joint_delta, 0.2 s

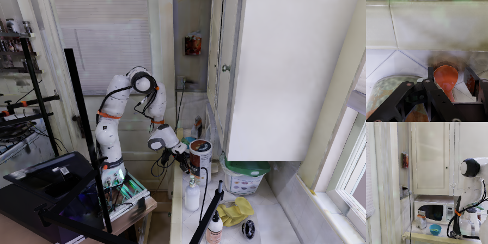R joints -27 23 0 -160 20 210 -2, 365 -265 14, 28 -34 -90, 70 71 -5, 46. Camera -361 -999 892, 60 65 -46, 73 -68 0

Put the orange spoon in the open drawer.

R483504504500476510509499
